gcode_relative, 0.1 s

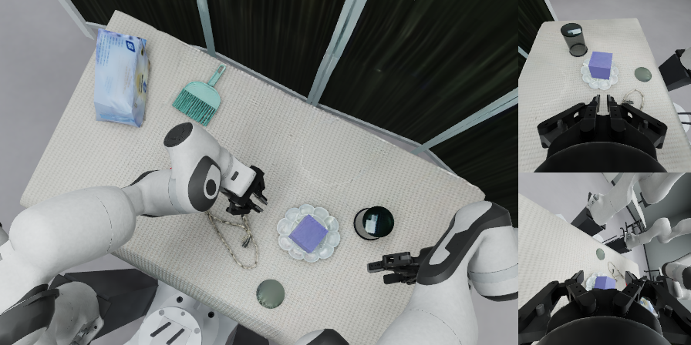R 441 -393 201, -53 64 -56, 0 66 75, 85. L 468 -69 132, -6 -59 -81, -100 8 2, 16. Camera 342 -133 1271, 17 9 -98, 46 -89 0

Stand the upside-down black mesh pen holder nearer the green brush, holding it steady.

T1 G91 G1 X4.3 Y-4.3 Z-5.9 A0.4 B2.3 C-2.4 S84.9
T2 G91 G1 X0.9 Y-8.3 Z-9.6 A-1.4 B0.1 C-0.2 S15.7
